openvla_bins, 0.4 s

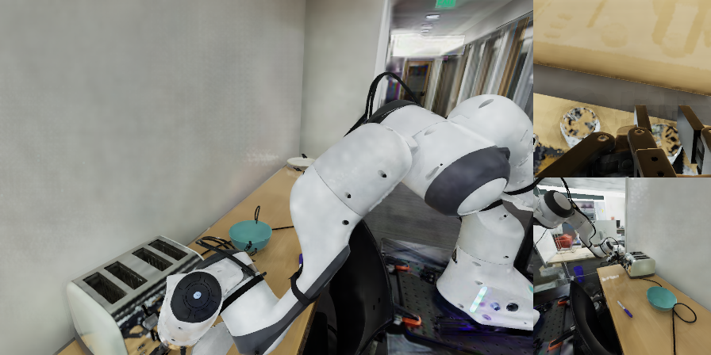R -220 383 617, -34 62 71, -53 49 -69, 26. Camera 621, 0 -94 -34

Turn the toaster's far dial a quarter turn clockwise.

129 127 128 70 122 156 0
